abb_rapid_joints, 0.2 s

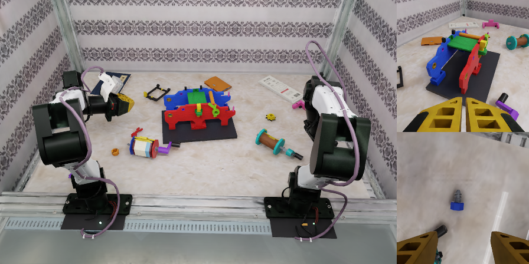R joints -9 59 45 -65 19 64, 169 -388 112, 11 -37 -92, -97 -24 -2, 47. L joints 17 64 38 -27 70 52, 267 225 188, 49 -82 -29, -86 -51 0, 0. Camera -534 -14 820, 73 2 -69, 2 -100 0
T_ROB_R: MoveAbsJ [-9.3,59.0,45.0,-64.8,19.2,64.4], vmax, fine, tool0;
T_ROB_R: g_MoveTo 46.6;
T_ROB_L: MoveAbsJ [17.2,64.0,38.0,-27.2,69.6,51.9], vmax, fine, tool0;
T_ROB_L: g_MoveTo 0.0;

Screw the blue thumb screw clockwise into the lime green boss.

T_ROB_R: MoveAbsJ [-11.7,63.3,43.8,-60.7,14.4,62.0], vmax, fine, tool0;
T_ROB_R: g_MoveTo 45.8;
